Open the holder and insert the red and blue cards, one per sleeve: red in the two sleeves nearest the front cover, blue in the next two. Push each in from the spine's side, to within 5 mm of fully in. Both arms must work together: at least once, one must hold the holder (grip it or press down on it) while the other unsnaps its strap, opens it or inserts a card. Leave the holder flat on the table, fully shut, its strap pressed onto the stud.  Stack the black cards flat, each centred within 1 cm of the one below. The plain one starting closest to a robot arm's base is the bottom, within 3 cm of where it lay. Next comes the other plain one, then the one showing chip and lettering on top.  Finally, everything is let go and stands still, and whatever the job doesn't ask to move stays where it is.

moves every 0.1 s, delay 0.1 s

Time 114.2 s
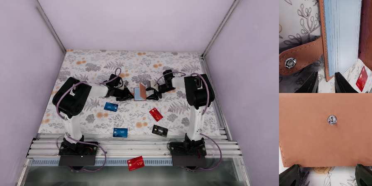C561 R521709363417556496497503600065 L498707355574567508568426495021

L505495503502501498500
L505495503502501498500
L505495503502501498500
L505495503502501498500
L505495503502501498500
L505496503502501498500
L505495503503501498500
L505495503503501498500
L505495503503501498500
L505495503503501498500
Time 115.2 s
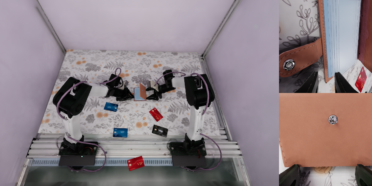C561 R521709363418556496497503600065 L498707355574567508567426495021

L505495503503501498500
L505496502502501498500
L504496502502501498500
L504496502
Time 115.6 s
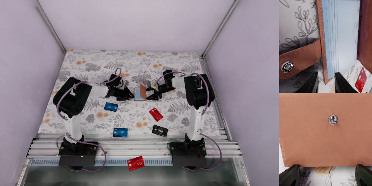C561 R521709363418556496497503600065 L498707355574567509567426495021

L506496502
L509496501
L511496501
L509496501
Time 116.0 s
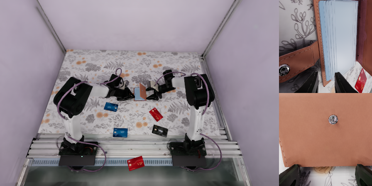C561 R521709363418556496497503600065 L499707356574566510567426493021

L506496501
L504496501
L504496501
L504496501
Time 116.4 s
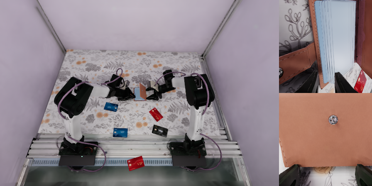C561 R521709363417556496497504600065 L500707356574566510567426493021

L504496501
L504496501
L504496501
L504496501
L504496501
L504496501
L504496501
L504496501
L506496501
L509496501
L509496501
L509496501
L509496501
L506496500
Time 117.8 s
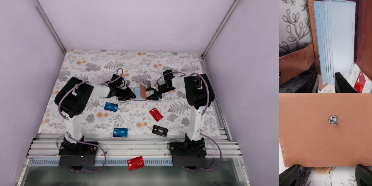C561 R521709363417556496497504600065 L501707356574566510567426494021

L504496500
L504496500
L504496500
L504496500
L504496500
L504496500
L504496500
L504496500
L504496500
L504496500
L502491500
L500486500
L506475500500502495500
L513464501501502491500
L524461502501503486495
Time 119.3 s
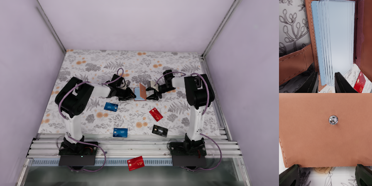C561 R521709363417556496497504600065 L501707356574566510567426494021

L534457503502504481495
L539455504504505480492
L543452505506507480493
R497501499 L546447506509508479493
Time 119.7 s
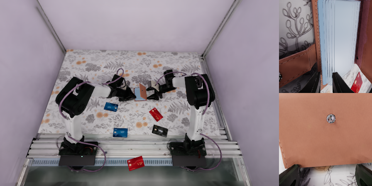C561 R522709363417556496498504600065 L502708356574567509567425502014

R496501499 L550444506510509479495
R496503499 L549443506512510479495
R496504498 L547443507513511479495
R508500496 L545445506513511481500
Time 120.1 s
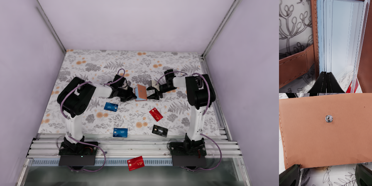C561 R522708364417555497499504600065 L504708356575566510566425506003

R520495494 L547444506513511481500
R519495494 L547444506513512481500
R526491492 L545444506513511481500
R529487491 L539447508512509483500
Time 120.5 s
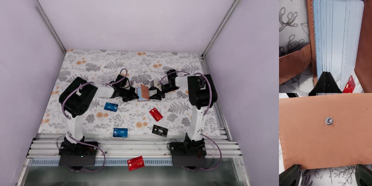C561 R526708363417556497498503600065 L509706355576564508564423502000

R538481486500499499528 L533457509509506488500
R545476482500501498528 L529465511507504492500
R545474479500500497518 L529469510506503495500
R543476473499499495500 L528476509506502499500
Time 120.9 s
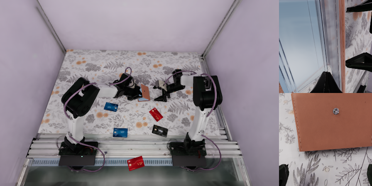C561 R535703361418557498498500600092 L517701355580560507560420495000

R543482467496499494500 L527481508507500503500
R544486464494499492500 L526484509508500504500
R531492466494497491500 L524486509508499504500
R516496468495494491500 L522487510507499503500
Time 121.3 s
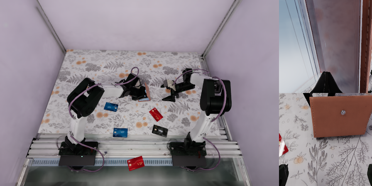C561 R546694357420560500498497600092 L524703355575565508566425493000

R504500470496492490500 L521487511507499502500
R500502471496491490500 L522486512507499501500
R498502472497491490500 L520485511507499499500
R499502473497491490500 L518486510506499498500
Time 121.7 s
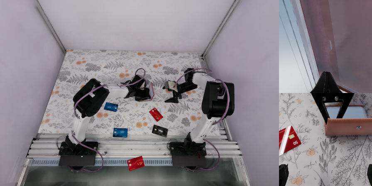C561 R547692352425566496491496600092 L529707355569571511572431491000

R500504474497492489500 L506476508506500494500
R500505474497492489500 L497465507506502491500
R501506474496492489500 L489456507507503487500
R501506474497492489500 L483448505508503486500
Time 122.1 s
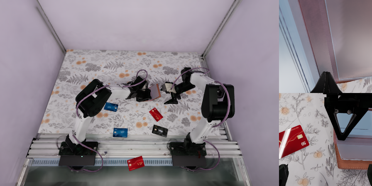C561 R544691349430571492482494598092 L529709355568572513573433490000

R502507475497492489500 L480447509513508486540
R502508475497492489500 L482448513520513487540
R502508475497492488500 L485451514525518488540
R502510475497492488500 L481463513527520492520
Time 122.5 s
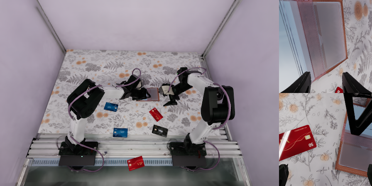C561 R541691345437577488473493596092 L523703354573567514568429483040

R502510475497492488500 L481465512528521492515
R503511476498492488500 L480467510529522493506
R504512477498492488500 L479469510529522493500
R505513477498492488500 L480470510530522493500
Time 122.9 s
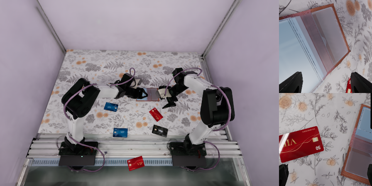C561 R538692341444582484464494593092 L516701355577563513561433459057

R505513478499492488500 L480470509530522492500
R505514479499493488500 L480471509531522492500
R505514480500492488500 L480473509531522492500
R504515482500493488500 L482471509531522492500
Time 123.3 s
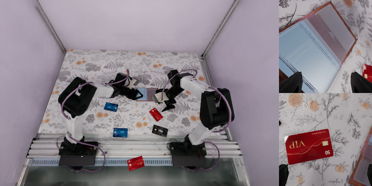C561 R536694336452586480456496590092 L508703356579560511552443437057

R505516483501493488500 L485470509532524490500
R505517484501493488500 L484473508532524491500
R505517484502493487500 L483477508532524490500
R505517486502493487500 L483481506531525491500
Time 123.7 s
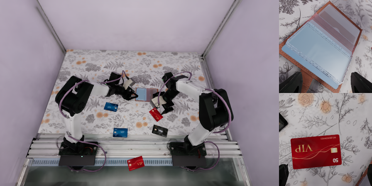C561 R534698331461589478447498585092 L501704357582557510539458418057

R507514489501496490500 L485485503529524491500
R510511493500500492500 L487486502526523491500
R512508496499502494500 L490485501523520491500
R511507496499503494500 L493483500520518491500
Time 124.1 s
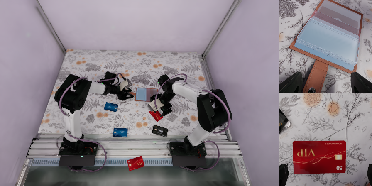C561 R532700329467592478441499581092 L495707358584555507523476406057

R511506496499502495500 L495481502518516491500
R511506495498502495500 L496480503516514491500
R509504496498502496500 L496479505515513491500
R507502498499502497500 L496479507514512491500
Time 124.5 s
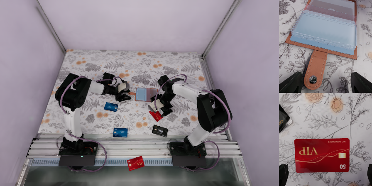C561 R534701328470593478442501581092 L491710357584553503512486402057

R505501498 L496479507512510491500
R503501498 L497478507510508492500
R501500498 L499478506508506492500
L500477506506504493500
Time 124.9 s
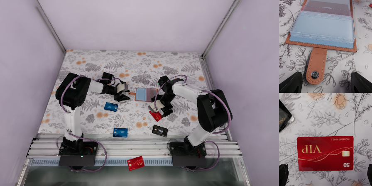C561 R535702328472593478443502582092 L490711357585552501505494400057

L501477506505503492500
L501477506504503492500
L501477507504503492500
L501477506504503493500
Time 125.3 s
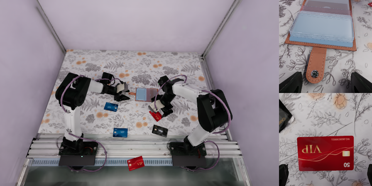C561 R535702328472593478443502582092 L489710357586552501504495400057

L503479505504503494500
L504484502503503495500
L503488500502502497500
L502490500
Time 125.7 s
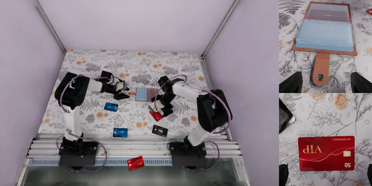C561 R535702328472593477443503582092 L489707359588548500502496400057

L501492501
L501494502
L500497502
L500500501
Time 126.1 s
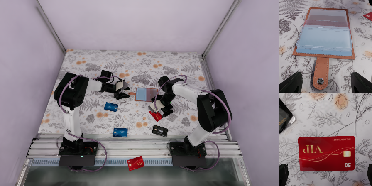C561 R535702328472593477443503582092 L490705359589546500501497400057

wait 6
R502507501500499501500
R503514501500498501500
R504518502
R503520504500497501500
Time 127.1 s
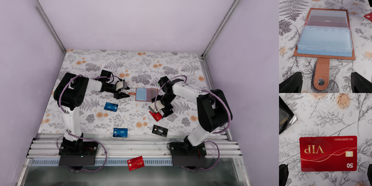C561 R535703327472593477443503582092 L490705359589546500501498400057

R501520505501497501500
R500519504
R499516504
R499512504
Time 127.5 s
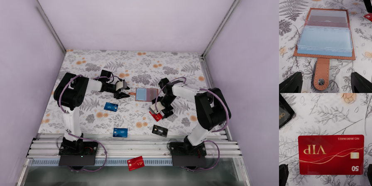C561 R536706327472593476442503581092 L490705359589546500501498400057

R499510505
R500511503
R500513502
R500515502
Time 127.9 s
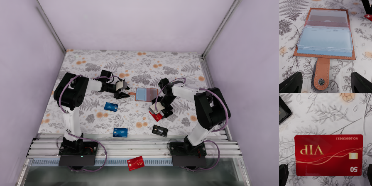C561 R536707328472593477442502581092 L490705359589546500501498400057

R500516502
R500513502
R500511503
R500509502
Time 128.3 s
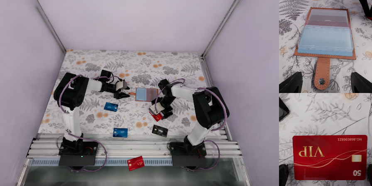C561 R536709327472593477442502581092 L490705359589547500502498400057

R500508502
R500508502
R500508502
R500507501
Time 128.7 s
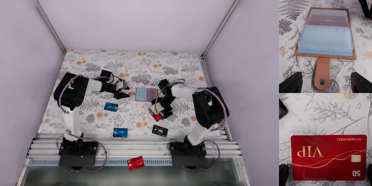C561 R536710328472593477441502581092 L490705359588547500502498400057

R500504501
R500503501
R501503500
R501503499
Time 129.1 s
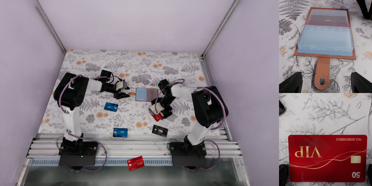C561 R536710328471593477441501581092 L490705359588547500502498400058

R501503499
R501503499
R501503499
R501503499
R501503498
R501503498
R501503498499500499495
R501503498499500499495
R501503498499500499492
R502503498499500498492
R502503498499500498492
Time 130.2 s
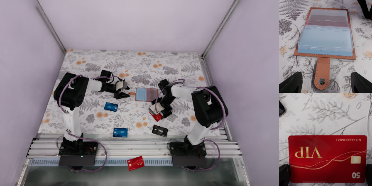C561 R536710328471593477441501581086 L490705359588547500502498400058

R502503499499500498492
R502503499499500498495
R502503499499500498495
R502494500498500500506
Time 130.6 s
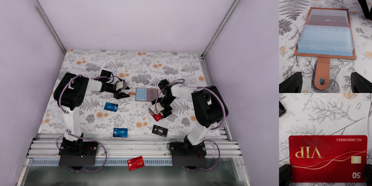C561 R536710328471593477441502581084 L490705359588547500502498400058

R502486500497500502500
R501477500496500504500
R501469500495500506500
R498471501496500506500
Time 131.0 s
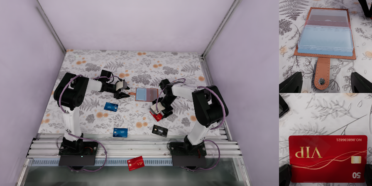C561 R537709328470592475441503581084 L490705359588547500502498400058

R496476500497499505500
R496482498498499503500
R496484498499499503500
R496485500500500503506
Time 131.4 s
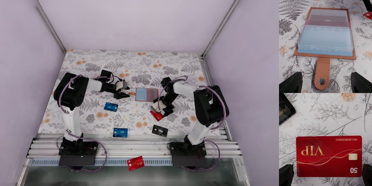C561 R537706328468590472441504581080 L490705359588547500502498400058

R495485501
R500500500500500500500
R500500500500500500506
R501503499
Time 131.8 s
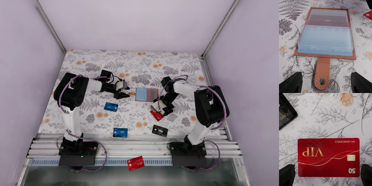C561 R537705328466590471441504580076 L490705359588547500502498400058

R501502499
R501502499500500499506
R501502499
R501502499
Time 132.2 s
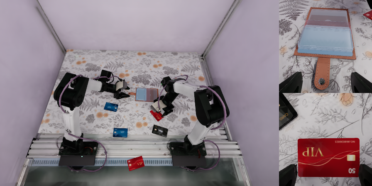C561 R537705328466590471441504580071 L490705359588547500502498400058

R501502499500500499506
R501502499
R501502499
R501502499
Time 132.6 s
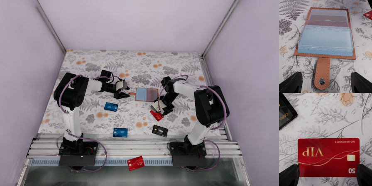C561 R537705328466590471441504580067 L490705359588547500502498400058

R501502499
R501502500
R502502500500500500526
R502502500500500500526
R501502499500500500517
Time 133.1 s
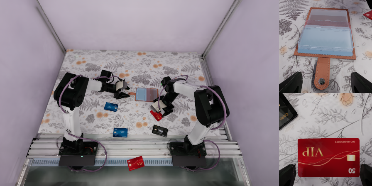C561 R537705328466590471441504580083 L490705359588547500502498400058

R501502499
hold
hold
R502506503504499496500
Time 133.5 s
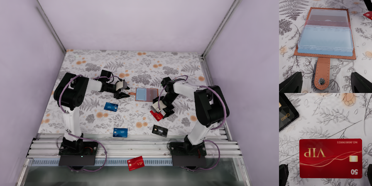C561 R537705327467590470441504580092 L490705359588547500502498400058

R504510503507499494500
R504510503507499493500
R502509503505499495500
R499505505505500497500
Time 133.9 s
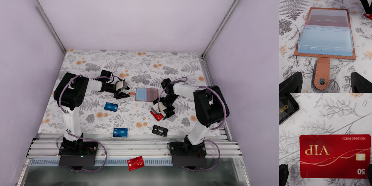C561 R538708327471592473440505580092 L490705359588547500502498400058

R498503505504500498500
R499502502
R498503501
R498505501
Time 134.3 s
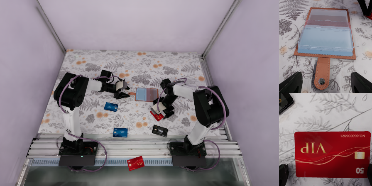C561 R539710328472593475440503580092 L490705359588547500502498400058

R498507500
R498509500
R498508499
R499508499
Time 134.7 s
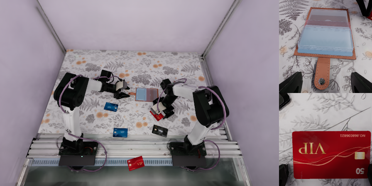C561 R538710329471593477440501580092 L490705359588547500502498400058

R499507498
R499507497
R499507497
R499507497
R500507497
R500507496
R500507496
R500507496
R500507496
